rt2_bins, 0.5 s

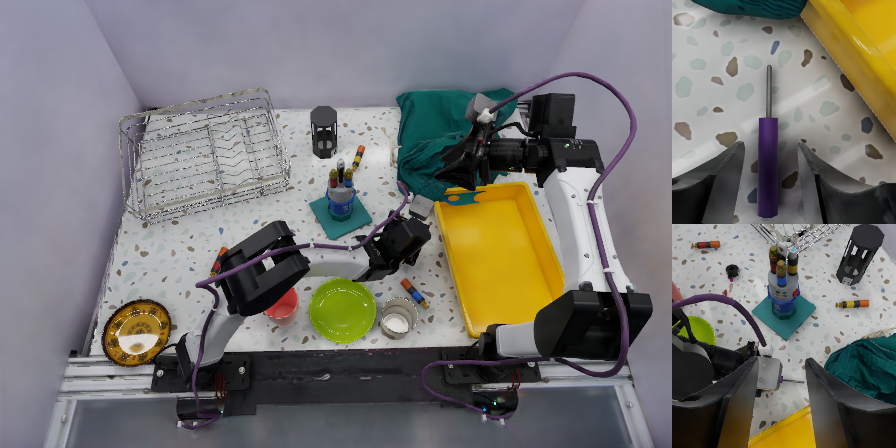R 313 -187 303, 36 87 -34, 92 -38 0, 39. L 291 -152 33, 70 -41 -58, -49 -87 1, 41. Camera -178 23 961, 49 -1 -87, -3 -100 0

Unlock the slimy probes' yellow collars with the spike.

0 128 127 127 127 130 127 140 128 128 127 129 130 130 135
